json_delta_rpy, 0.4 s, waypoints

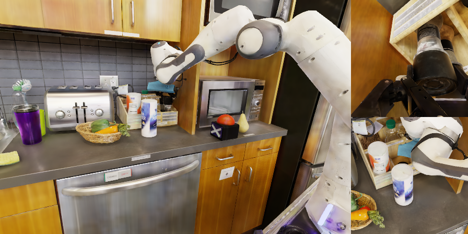R 815 22 147, 33 -43 -84, 81 59 1, 57. Camera -50 658 367, 74 -60 -29, -62 -79 5

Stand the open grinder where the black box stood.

{"arm": {"position": {"x": -6.0, "y": 6.4, "z": 87.7}, "rotation": {"roll": -0.3, "pitch": 0.5, "yaw": -0.3}, "grip": 0.19}}
